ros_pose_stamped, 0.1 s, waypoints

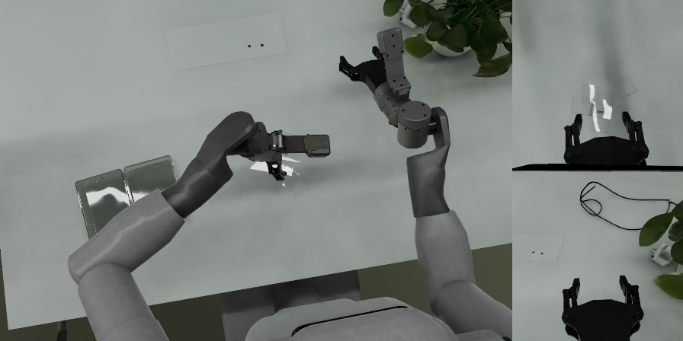R 574 -217 114, 81 13 -58, 14 -99 -2, 72. L 376 -4 90, -2 -34 -94, -99 12 -2, 72. Camera 220 83 1131, 13 -2 -99, -16 -99 0
right_pose: {position: {x: 0.5743, y: -0.2171, z: 0.1138}, orientation: {x: -0.887, y: -0.059, z: -0.457, w: 0.041}}
right_gripper: {position: 0.0724}
left_pose: {position: {x: 0.3758, y: -0.0044, z: 0.0903}, orientation: {x: 0.652, y: -0.739, z: 0.120, w: 0.122}}
left_gripper: {position: 0.0724}

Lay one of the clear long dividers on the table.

left_pose: {position: {x: 0.3712, y: -0.0116, z: 0.0850}, orientation: {x: 0.634, y: -0.754, z: 0.107, w: 0.134}}
